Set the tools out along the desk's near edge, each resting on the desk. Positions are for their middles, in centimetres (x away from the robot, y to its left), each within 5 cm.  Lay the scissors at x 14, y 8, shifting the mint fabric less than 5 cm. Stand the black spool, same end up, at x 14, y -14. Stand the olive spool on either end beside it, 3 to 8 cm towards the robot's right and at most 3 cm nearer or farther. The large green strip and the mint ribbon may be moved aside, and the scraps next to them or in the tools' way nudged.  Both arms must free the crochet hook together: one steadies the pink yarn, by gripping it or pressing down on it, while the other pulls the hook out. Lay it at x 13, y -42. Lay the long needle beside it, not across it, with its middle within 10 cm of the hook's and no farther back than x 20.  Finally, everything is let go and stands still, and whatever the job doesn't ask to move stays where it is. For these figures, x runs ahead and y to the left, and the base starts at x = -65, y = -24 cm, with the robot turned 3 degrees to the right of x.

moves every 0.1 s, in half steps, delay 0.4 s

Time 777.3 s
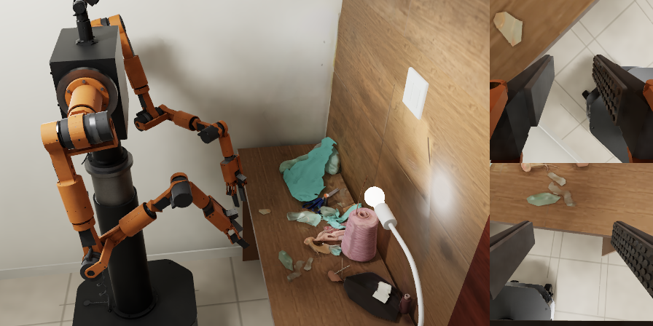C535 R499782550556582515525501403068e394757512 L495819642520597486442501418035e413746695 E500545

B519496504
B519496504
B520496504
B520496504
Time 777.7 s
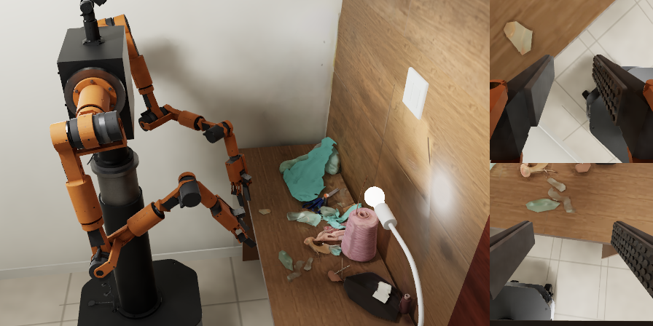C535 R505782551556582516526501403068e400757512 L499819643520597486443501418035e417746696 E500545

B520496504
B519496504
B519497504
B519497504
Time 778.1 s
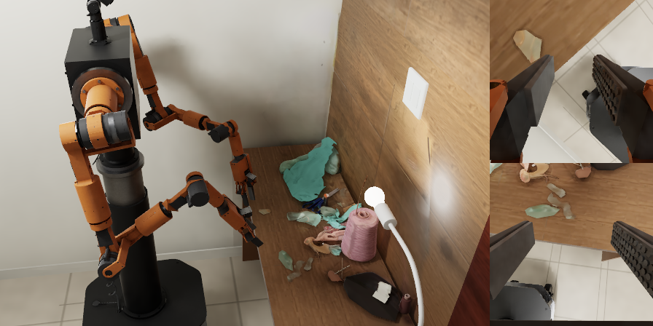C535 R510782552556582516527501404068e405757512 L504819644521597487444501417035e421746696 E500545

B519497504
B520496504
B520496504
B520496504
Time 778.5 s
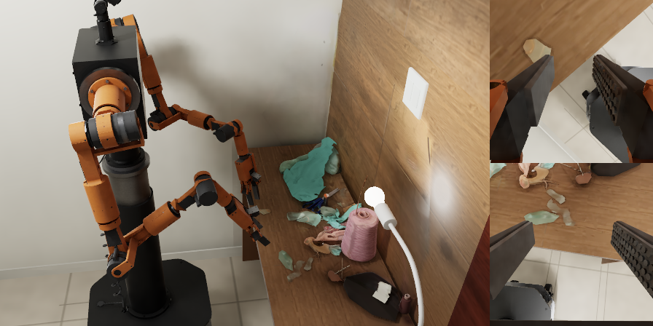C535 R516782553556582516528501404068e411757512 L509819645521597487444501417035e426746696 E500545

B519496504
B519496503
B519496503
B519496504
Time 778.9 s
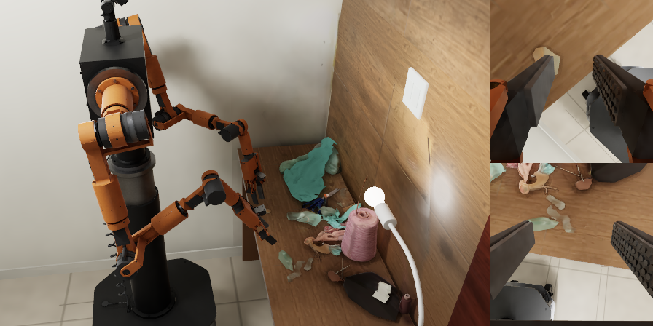C535 R521782554555582517528501404068e417757513 L513819646521597487445501416035e430746697 E500545

B520496504
B520496504
B520496504
B519496504
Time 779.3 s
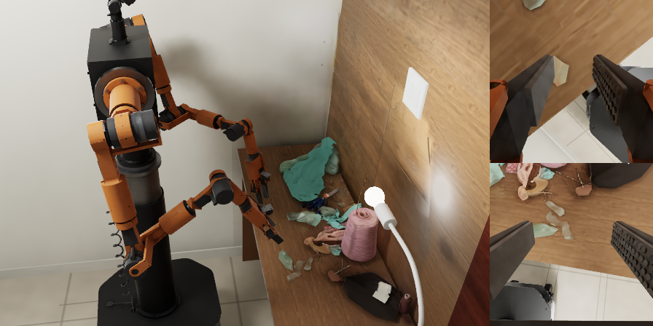C535 R526782555555582517529501404068e422757513 L518819647521597487446501416035e434746697 E500545

B519496504
B519497504
B519497504
B519497504
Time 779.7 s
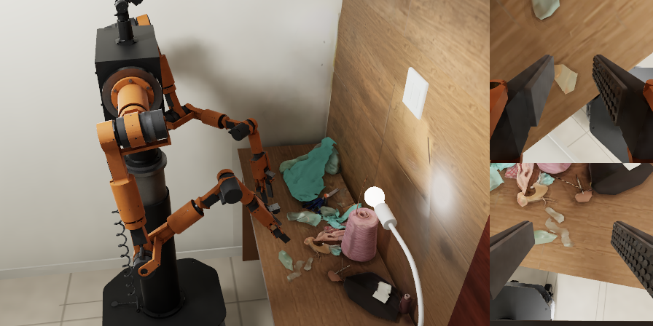C535 R532782556555582518530501405068e428757513 L523819648521597487446501416035e439746697 E500545

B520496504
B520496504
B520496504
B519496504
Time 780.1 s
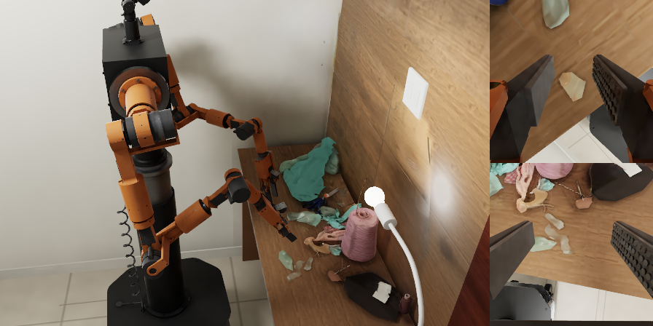C535 R537782557555582518531501405068e434757514 L527819650521597487447501415035e443746698 E500545

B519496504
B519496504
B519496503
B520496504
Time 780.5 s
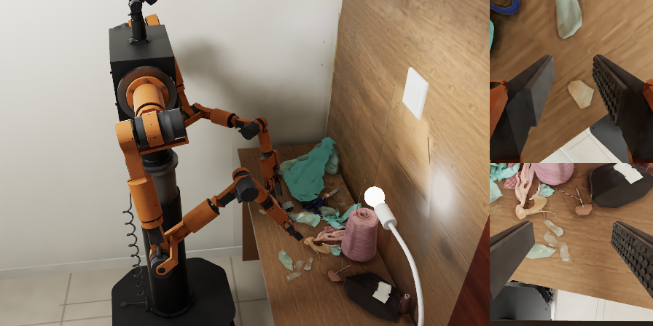C535 R542782559555582519531501405068e439757514 L532819651521597488448501415035e447746699 E500545

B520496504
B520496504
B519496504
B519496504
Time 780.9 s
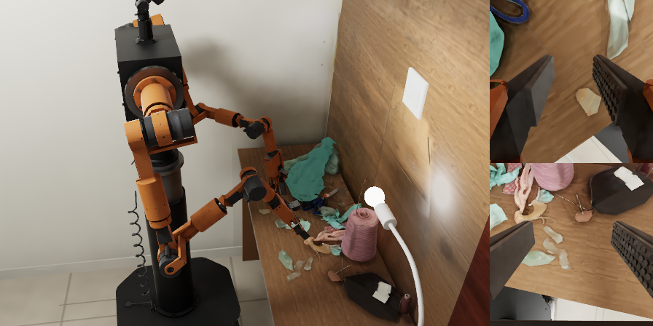C535 R548782560555582519532501405068e445757515 L536819652521597488448501414035e451746699 E500545

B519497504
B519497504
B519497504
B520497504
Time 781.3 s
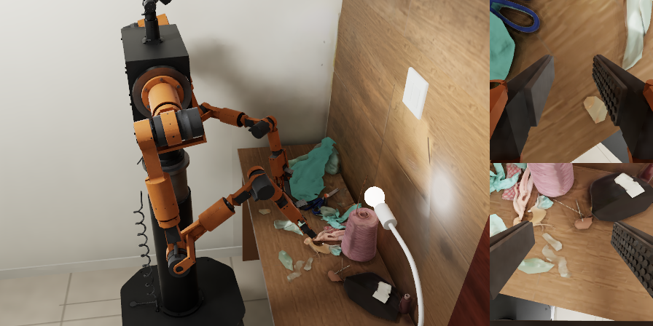C535 R553782561555582519533501406068e451757515 L541819653521597488449501414035e456746700 E500545

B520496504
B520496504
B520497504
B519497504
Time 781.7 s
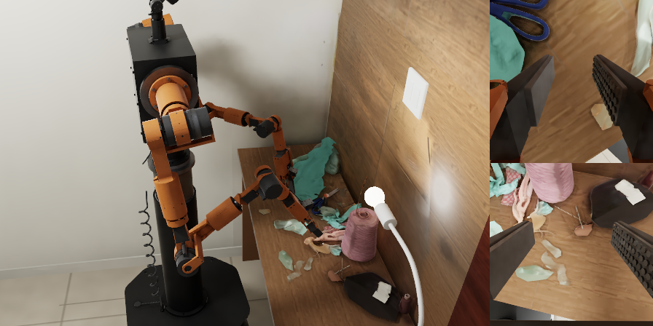C535 R558782563554582520533501406068e456757516 L546819654521597488450501414035e460746700 E500545

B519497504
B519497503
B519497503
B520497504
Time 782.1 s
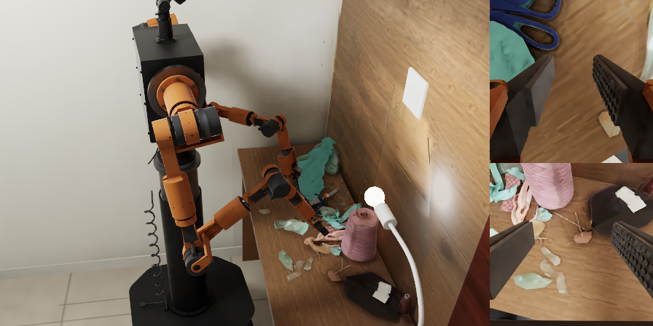C535 R564782564554582520534501406068e462757516 L550819656522597488450501413035e464746701 E500545

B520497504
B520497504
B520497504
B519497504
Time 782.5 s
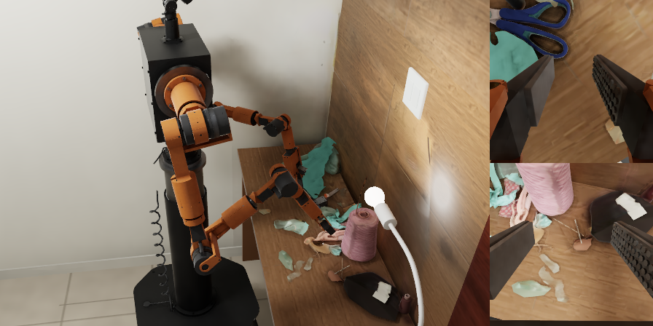C535 R569782565554582521535501406068e468757517 L555819657522597488451501413035e468746701 E500545

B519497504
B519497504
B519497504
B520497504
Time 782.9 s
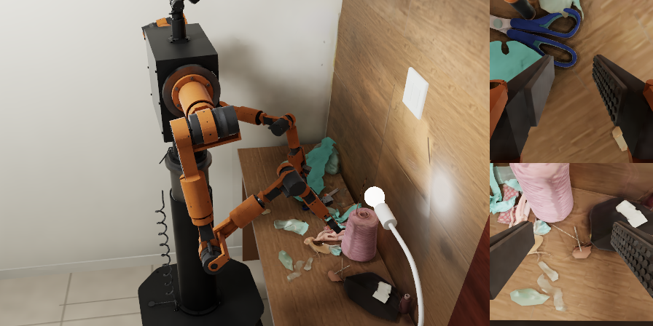C535 R574782567554582521536501407068e473757518 L559819658522597489452501412035e472746702 E500545

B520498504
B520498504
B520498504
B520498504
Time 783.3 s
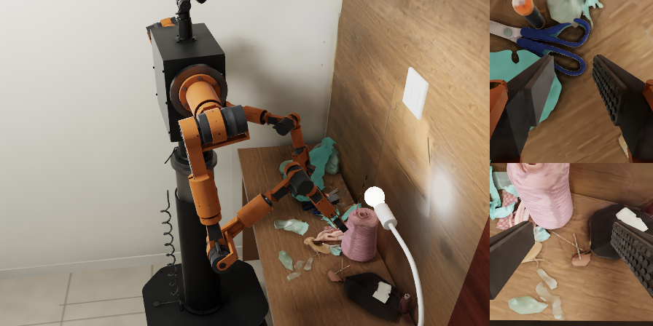C535 R579782568554582522536501407068e479757518 L564819660522597489452501412035e477746703 E500545

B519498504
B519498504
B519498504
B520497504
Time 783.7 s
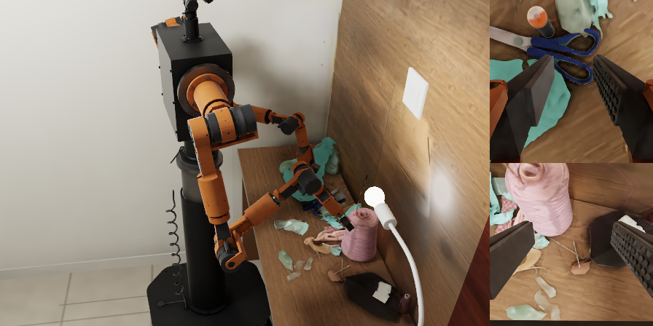C535 R585782570554582522537501407068e485757519 L568819661522597489453501412035e481746704 E500545

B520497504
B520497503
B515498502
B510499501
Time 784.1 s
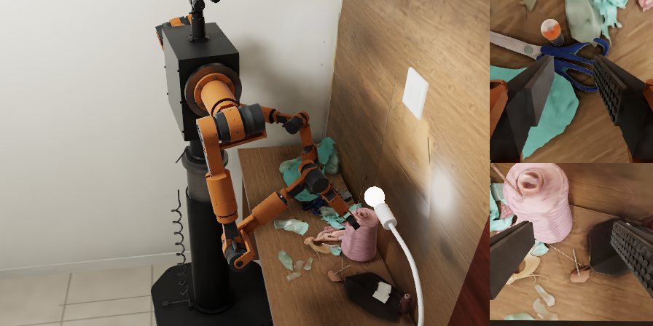C535 R590782572553582522538501407068e490757520 L573819663522597489454501411035e485746704 E500545

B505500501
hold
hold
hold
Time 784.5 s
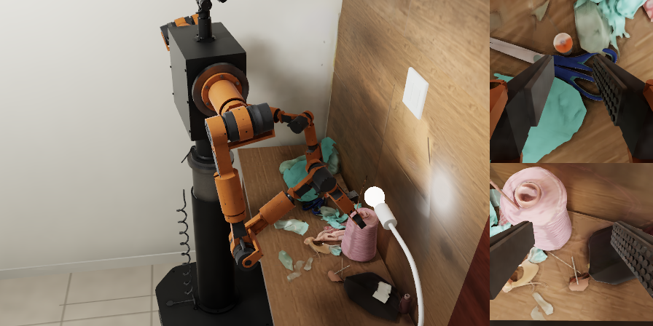C535 R595782573553582523538501408068e495757521 L577819664522597489454501411035e489746705 E500545

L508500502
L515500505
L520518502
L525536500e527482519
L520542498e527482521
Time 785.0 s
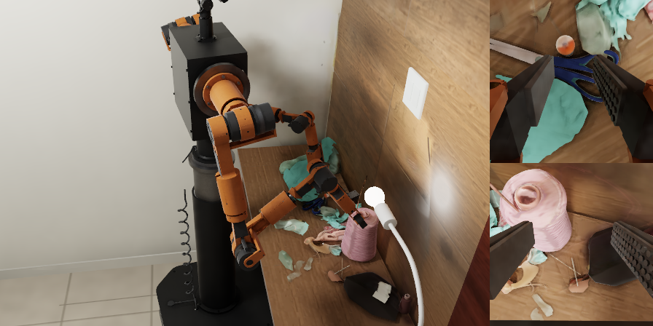C535 R595782573553582523538501408068e496757521 L578819664522597489454501411035e490746705 E500545

L516542497
L510538495
L508532496
L506520495e513492506
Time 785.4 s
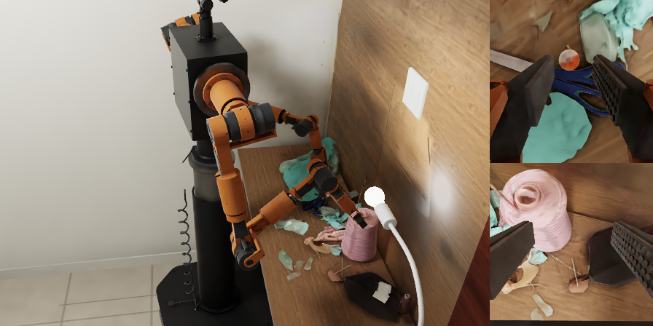C535 R595782573553582523539501408068e496757521 L583824663522597489454500411035e494744706 E500545

L505510497e511492512
L502506501
hold
hold
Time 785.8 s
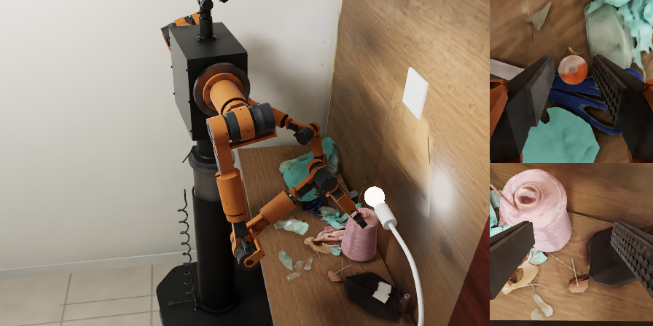C535 R595782573553582523539501408068e496757521 L584832663522597489454500411035e496742706 E500545

hold
L502500501500500500495
L500500500500500500495
L500498500500500500495
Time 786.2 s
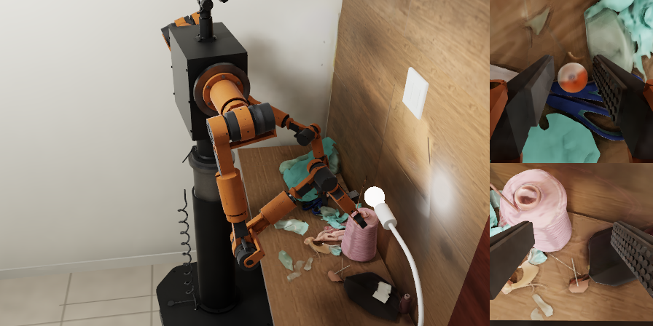C535 R595782573553582523539501408068e496757521 L585833663522597489454500411035e498741707 E500545

L500500500500500500495
L500500500500500500495
L500500500500500500495
L500500500500500500495
L500500500500500500495
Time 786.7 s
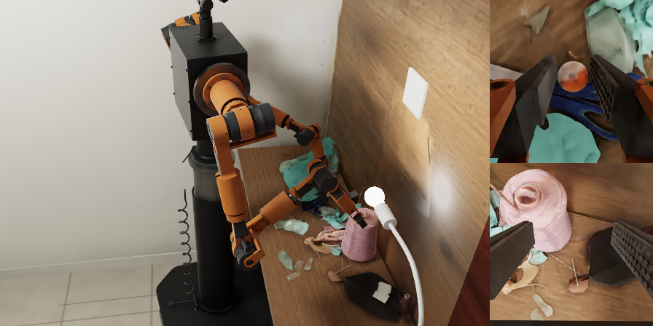C535 R595782573553582523539501408068e496757521 L585833663522597489454500411029e498741707 E500545

L500500500500500500495
L500500500500500500495
L500500500500500500495
L500500500500500500495
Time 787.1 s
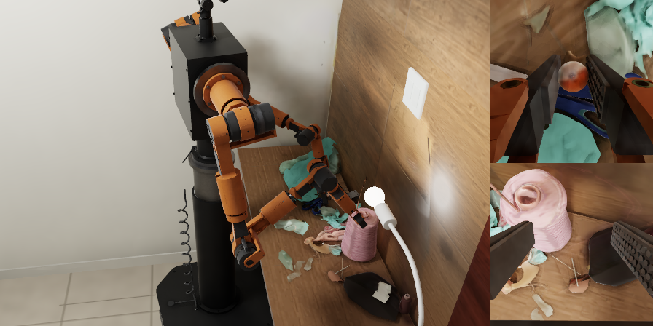C535 R595782573553582523539501408068e496757521 L585833663522597489454500411021e498741707 E500545

L500500500500500500507
hold
hold
hold
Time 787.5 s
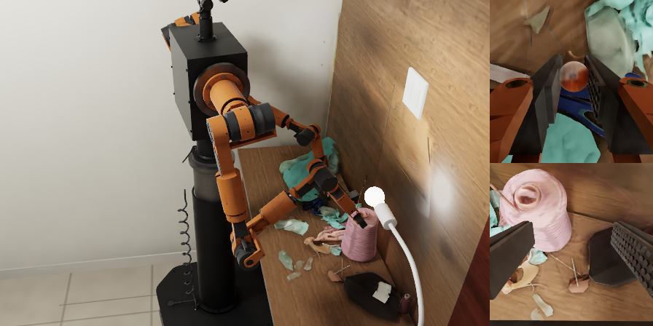C535 R595782573553582523539501408068e496757521 L585833663522597489454500411019e498741707 E500545

L500492500
L500482500
L500466500
L500454500
L492452499
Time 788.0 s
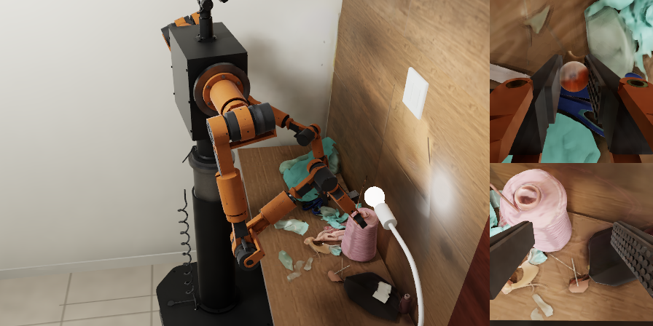C535 R595782573553582523539501408068e496757521 L585833663522597489454500411019e498741707 E500545

L482452498
L475472498
L475490498
L486498498
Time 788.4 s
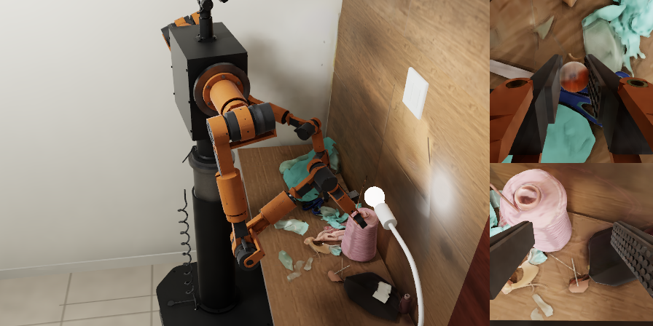C535 R595782573553582523539501408068e496757521 L585825663523597489454500411019e498741708 E500545

L496502501
hold
hold
L487500500500502500500
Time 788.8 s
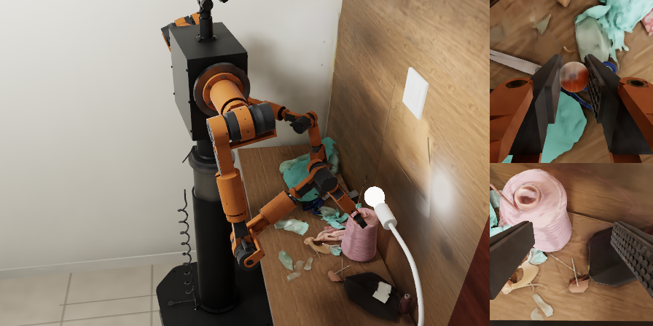C535 R595782573553582523539501408068e496757521 L581819662523597489454500411019e495743710 E500545

L474500502500506500500
L444500505500512500500
L420502508500516500500
L402506511500520500500
L396504511500522500500e409540517
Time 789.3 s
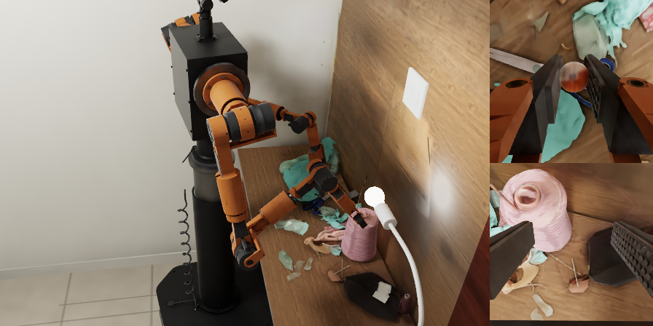C535 R595782573553582523539501408068e496757521 L579819662523597488453500412019e493744712 E500545

L393504512499520502500e401538507
L390506509499518502500
L396510511500520500500
L402514511500520500500e412518512
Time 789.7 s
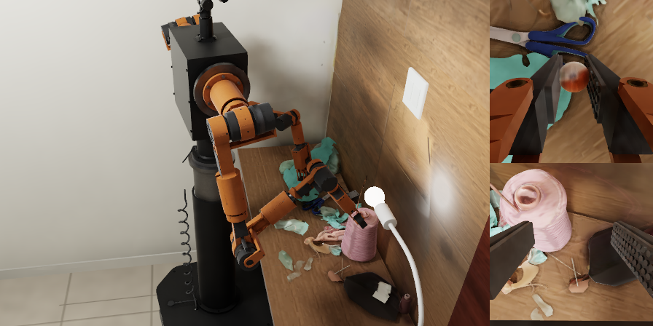C535 R595782573553582523539501408068e496757521 L561819664521597485441501419019e481750719 E500545

L437534507502512501500e427516485
L466554500499504502500
L487548500
L495540503e478506476
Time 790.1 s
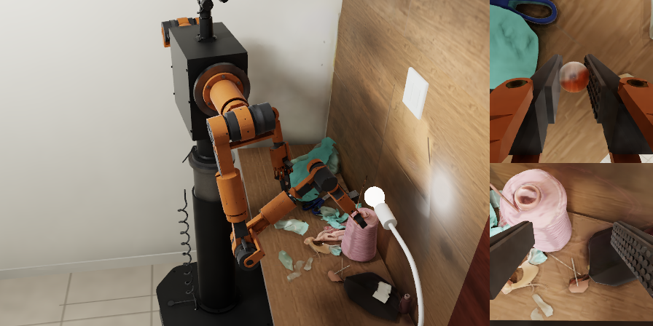C535 R595782573553582523538501408068e496757521 L539820666519597482429500429019e463755724 E500545

L500528500e480506471
L499518497
L500510500
L500506500
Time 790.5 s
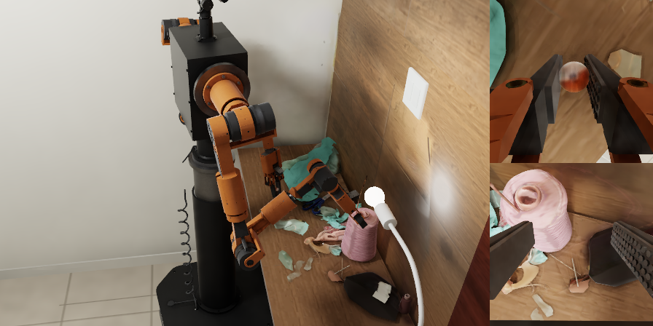C535 R595782573553582523539501408068e496757521 L532829666517597481426500432019e453757722 E500545

Le492502485
Le492502485
hold
hold
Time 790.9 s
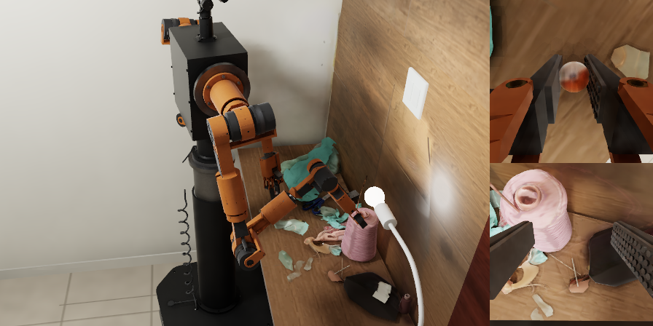C535 R595782573553582523539501408068e496757521 L531833666517597481426499432019e450758719 E500545

hold
L500500500500500500517
L500502500500500500517
L500502500500500500512
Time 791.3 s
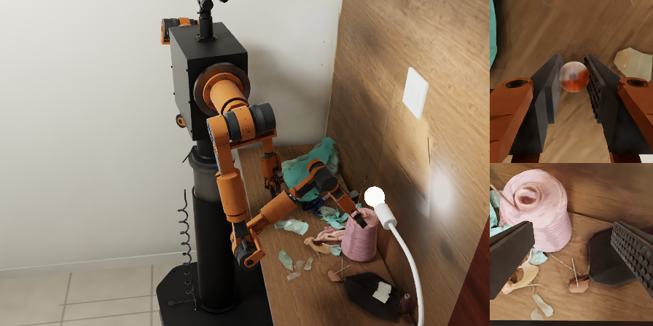C535 R595782573553582523539501408068e496757521 L532832666518597481426500432019e449758717 E500545

hold
hold
hold
hold
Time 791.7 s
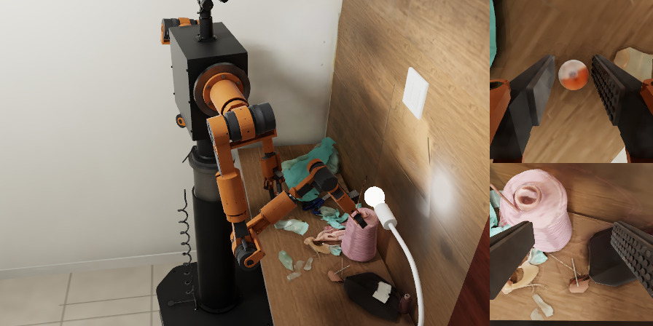C535 R595782573553582523539501408068e496757521 L532832666518597481426500432034e449758717 E500545

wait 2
L500490500
L500482500
L500462500
L500446500
L511434493504510495500e511502478
L522422484508520488500e521500473
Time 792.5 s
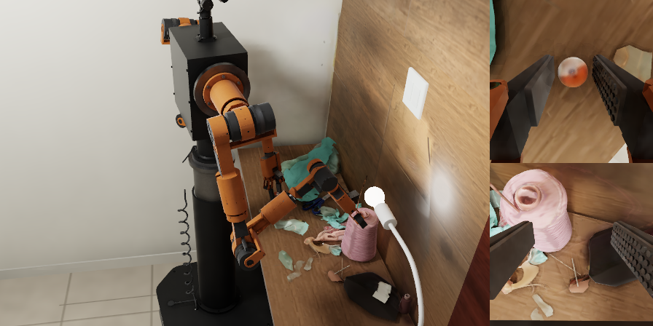C535 R595782573553582523539501408068e496757521 L532832666517597481426500432035e449758717 E500545

L541428469512534476500
L559438460516548469500
L564438457517552466500e538496487
L565440460517552466500e527496481
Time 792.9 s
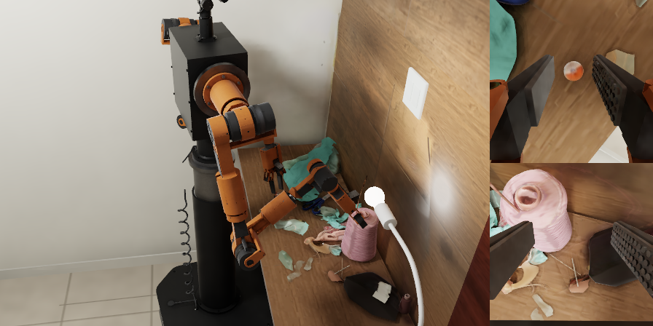C535 R595782573553582523539501408068e496757521 L533819665519597482423503436035e452758715 E500545

L562442457517550468500
L563438455517552468500
L562438457517552466500e536490499
L563440459517552466500e526494491
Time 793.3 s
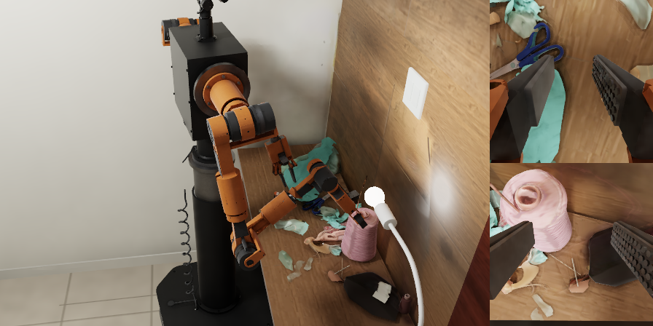C535 R595782573553582523539501408068e496757521 L545805657534593484409529470035e460757714 E500545

R503500505 L560442456517550468500
R506502508 L563440455517550468500
R516504516 L562438457517552466500e546480515
R524504522 L562438457517552466500e544480512
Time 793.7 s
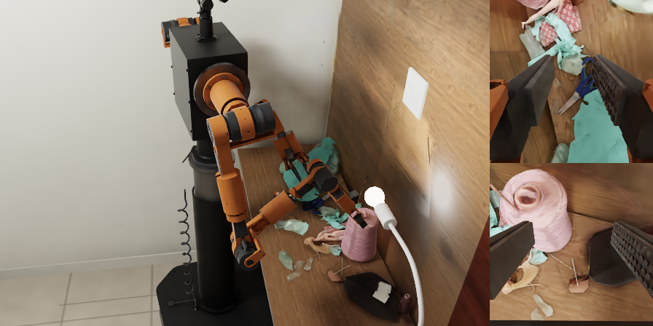C535 R595782573553582523539501408068e496757521 L559792647550584478417553514035e469755716 E500545

R529504528 L562440457517550468500
R528504530 L564438457517552468500
R527504527497500501500 L570446453517550468500e565460514
R526504525 L574458446516548469500e563460501
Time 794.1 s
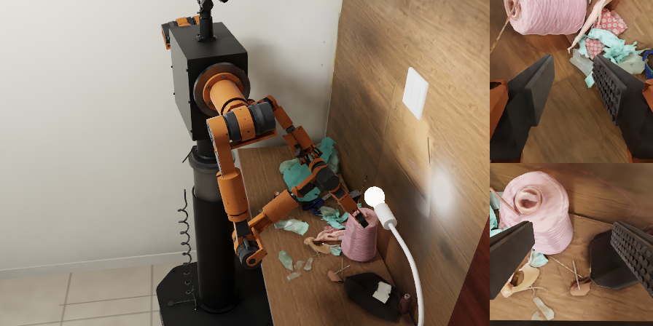C535 R598783575553582523538501408068e498757523 L573779637559573466446567551035e480750719 E500545

R519502519 L563492449508530482500
R511502512 L554522456502510492500
R505500506 L535524469e497512444
L519514481e482522446
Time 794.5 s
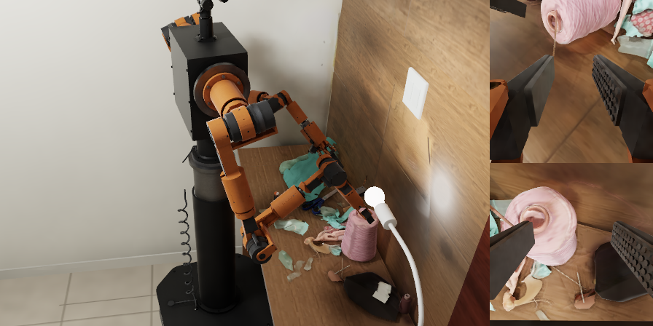C535 R604784581553582522539500408068e504758529 L587768627559564451489566574035e493743723 E500545

L506510489
hold
hold
hold
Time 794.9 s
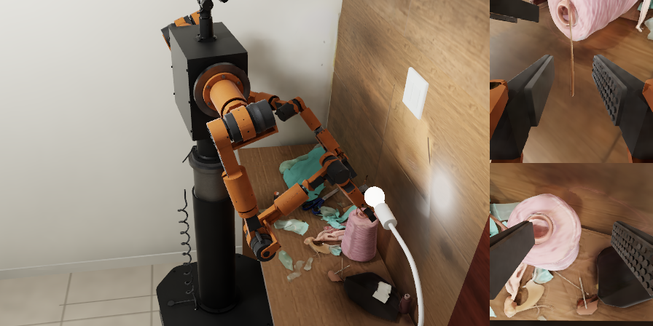C535 R606784583553582522538500408068e506757531 L597770618558562447501564577035e498740717 E500545

R502504501500500500460 L505502497500498500500
R503508503500500500460 L509506497499496502500
R502514507502500501460 L518516491499492502500e477518447
R503522511503500499463 L525522487500488500500e472520430
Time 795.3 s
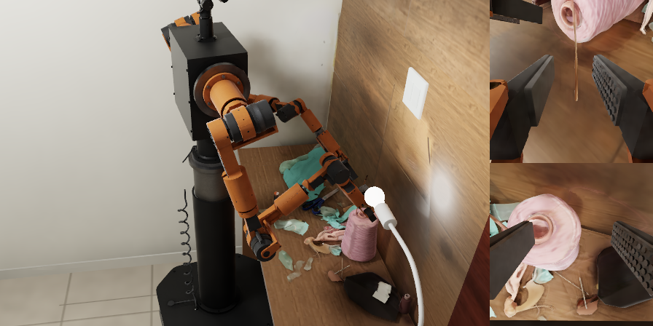C535 R606784583553582522538500408068e506757531 L597770617558562447501565576035e497742713 E500545

R503524509501500498482 L523522482497492501500
R502524507 L523522482498496499500
R501522504 L522518484e500498468
R499518502 L517516485
